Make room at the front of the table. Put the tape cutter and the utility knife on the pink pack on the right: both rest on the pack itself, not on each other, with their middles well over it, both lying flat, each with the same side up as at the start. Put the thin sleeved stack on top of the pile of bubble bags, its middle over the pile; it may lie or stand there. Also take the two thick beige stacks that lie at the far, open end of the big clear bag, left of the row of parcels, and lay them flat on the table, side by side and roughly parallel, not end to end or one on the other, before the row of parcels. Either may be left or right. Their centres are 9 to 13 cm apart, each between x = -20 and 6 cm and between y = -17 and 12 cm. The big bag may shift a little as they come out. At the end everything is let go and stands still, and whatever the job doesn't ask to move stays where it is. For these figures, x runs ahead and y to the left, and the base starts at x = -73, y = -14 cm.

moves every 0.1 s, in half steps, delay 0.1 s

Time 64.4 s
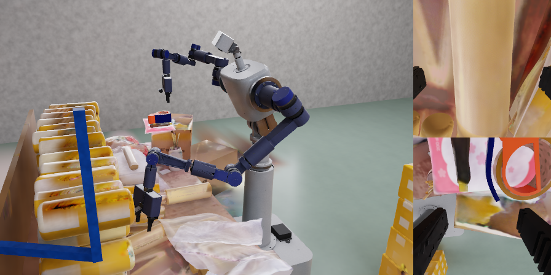C520 R439643810500600500479500598050e475588886 L433720575484598487436500577083e529670597 E489560

L491552494
L493548495
L493546495
L495538495
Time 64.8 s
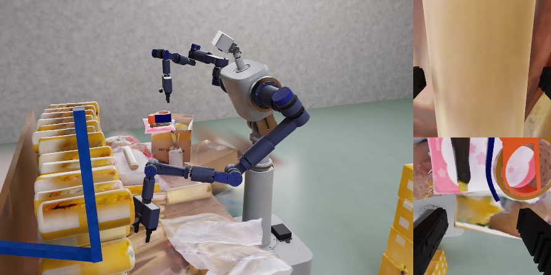C520 R439643810500600500479500598050e475588886 L432731574484598487435500576083e529670598 E489560

L497530495
L498514498500500498460
L500502500500500498460
L500500500500500500460
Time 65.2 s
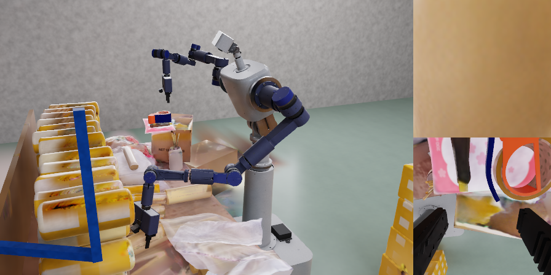C520 R439643810500600500479500598050e475588886 L431735573485598487435500576079e529670598 E489560

L498500500500500500460
L500500500500500500460
hold
hold
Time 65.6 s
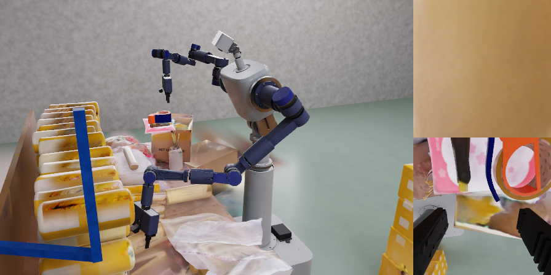C520 R439643810500600500479500598050e475588886 L431735573485598487435500576079e528669598 E489560

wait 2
L503500492500492500490
L507498483500482500490
L514496464500466500490
L518494450500452500490
L516494450498454500490
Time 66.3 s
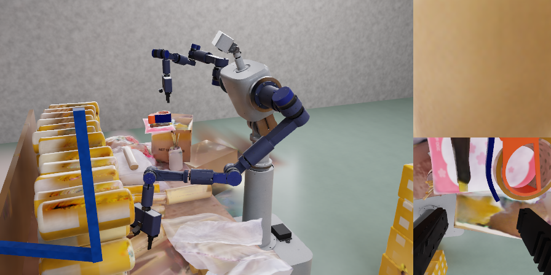C520 R439643810500600500479500598050e475588886 L434735567489598484418500558080e528669597 E489560

L513494456498458500490
L513494456500454500490
L512492453500450500490
L507474467500470500490
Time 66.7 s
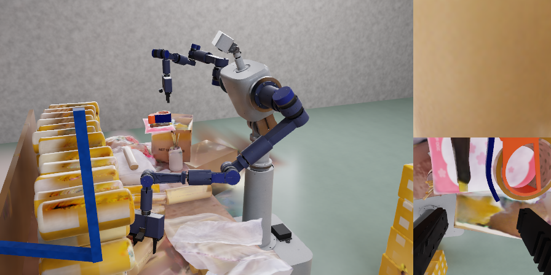C520 R439643810500600500479500598050e475588886 L438734557496598480403501524079e525666595 E489560

L503460484500488500490
L501432494500494502490
L502406498
L519398509500502500490
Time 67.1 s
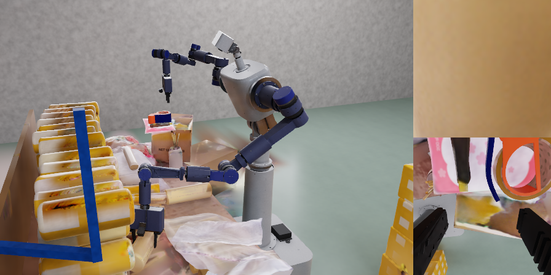C520 R439643810500600500479500598050e475588886 L438720555497598480402501519079e524665593 E489560

L533398522500506500490
L560414540500514500490
L584428556500518500490
L594460572500524500490
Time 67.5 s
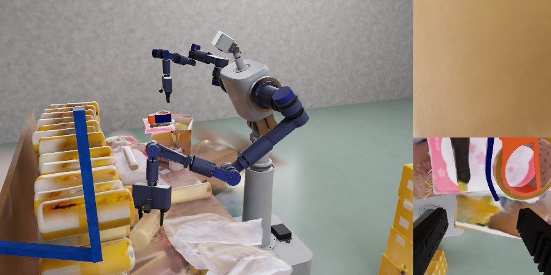C520 R439643810500600500480500598050e475588886 L450700564495598481404500528079e530669595 E489560

L597480580500532500490
L600500587500534498490
L597510590500534500490e579554549
L597514590500534500490e583548552
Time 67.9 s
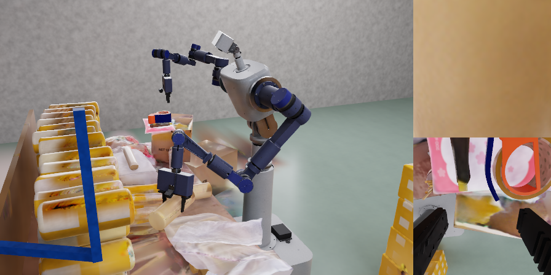C520 R439643810500600500480500598050e475588886 L471697582490598482414500552079e545680602 E489560

L597512592500534498490
L592514596500536498490
L587516599500536500490
L564520609500536500490
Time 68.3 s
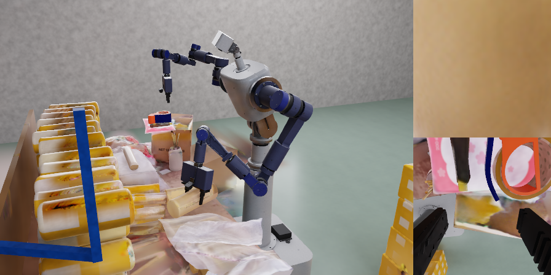C520 R439643810500600500480500598050e475588886 L490699603485598485432501573079e562688611 E489560

L542524620500536498490
L510528625500530498490
L486532625500524500490
L470532621502524500490e498496564
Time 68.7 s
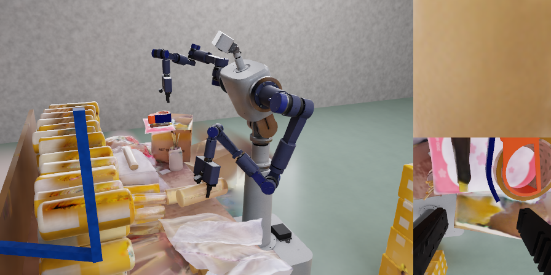C520 R439643810500600500479500598050e475588886 L493705629483598489451501587079e570690621 E489560

L458532619502524500490e485492566
L464540597500518500490
L472550574500514500490
L485572540500506500490
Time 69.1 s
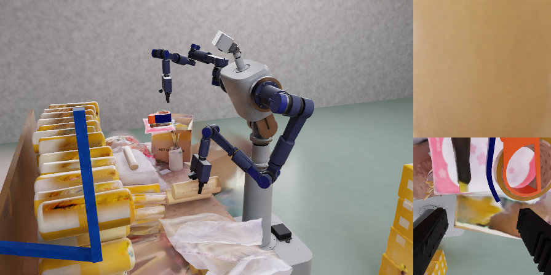C520 R439643810500600500479500598050e475588886 L486715650482598492464501593079e570689629 E489560

L496588513
L502578502
L502564500
L502546500
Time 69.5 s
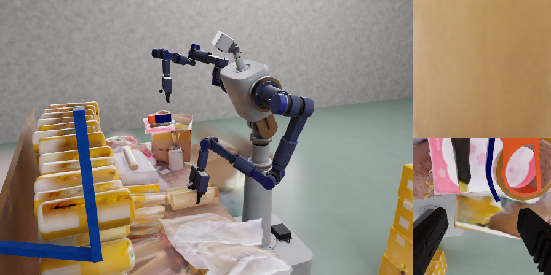C520 R439643810500600500479500598050e475588886 L485732652482598492465501594079e575690628 E489560

L502534498
L500516500500500500514
hold
hold
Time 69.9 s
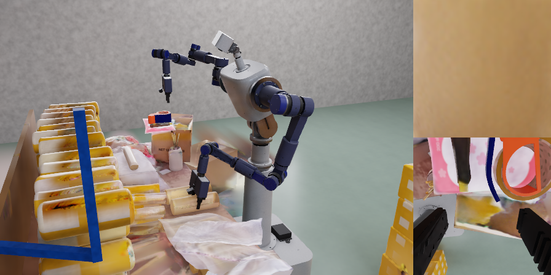C520 R439643810500600500479500598050e475588886 L485736652482598492465501594085e576690627 E489560

hold
hold
hold
L502486500
L506474501
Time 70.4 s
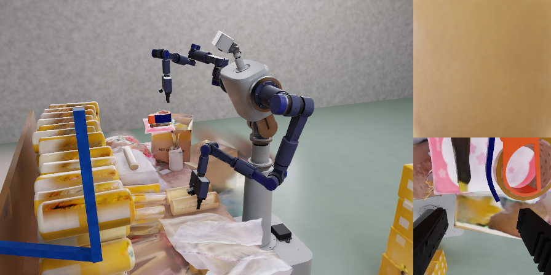C520 R439643810500600500479500598050e475588886 L486734652482598492465501594083e576690628 E489560

L510454504
L511436506
L517410509
L521390509
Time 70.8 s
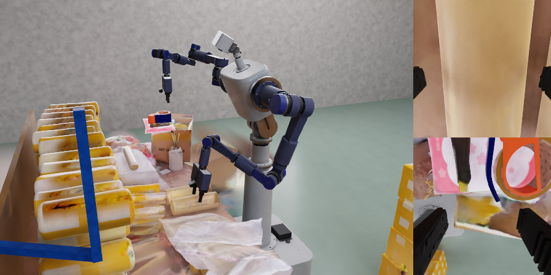C520 R439643810500600500479500598050e475588886 L489720653482598492464501593083e573689631 E489560

L519396509
L517408507
L511436506e479488539
L505462505e490490535
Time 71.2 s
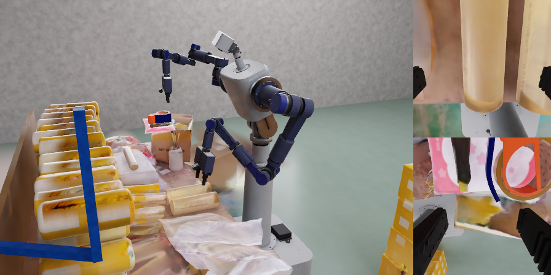C520 R439643810500600500479500598050e475588886 L492700655481598492465501594083e568687636 E489560

L504484503
hold
hold
hold
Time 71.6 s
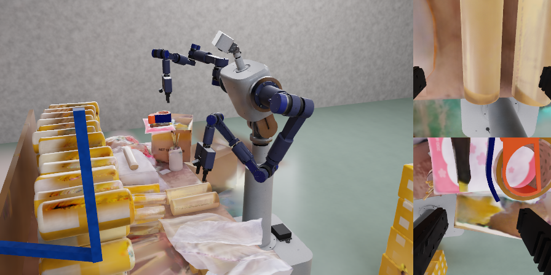C520 R439643810500600500479500598050e475588886 L492699656481598492465501594083e567686640 E489560

hold
hold
hold
hold
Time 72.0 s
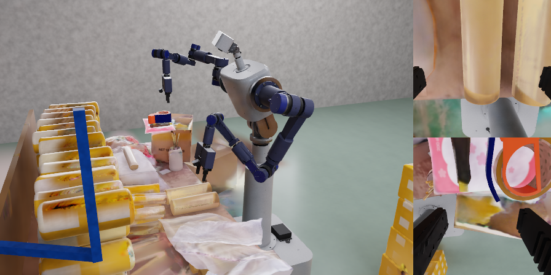C520 R439643810500600500479500598050e475588886 L492699656481598492465501594083e567686640 E489560

hold
hold
hold
hold
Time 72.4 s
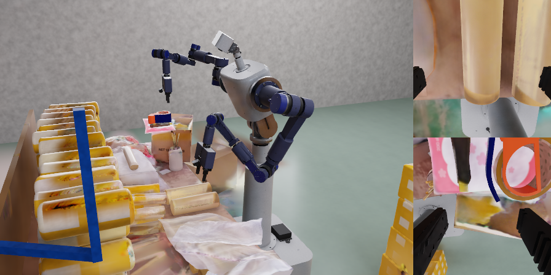C520 R439643810500600500479500598050e475588886 L492699656481598492465501594083e567686640 E489560

hold
hold
hold
hold
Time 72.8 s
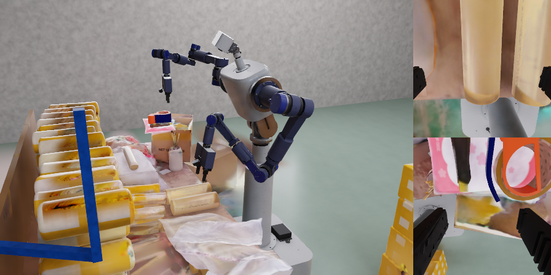C520 R439643810500600500479500598050e475588886 L492699656481598492465501594083e567686640 E489560

done
